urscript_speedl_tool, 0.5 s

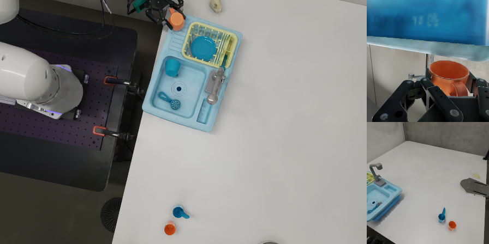R -21 916 411, 62 6 -78, 78 2 63, 56. Camera 1053, 0 100 6, 100 0 0

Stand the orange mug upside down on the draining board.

speedl(in_tool([0.003, -0.001, 0.004, -0.01, 0.00, -0.01]), a=5)
rq_move(209)
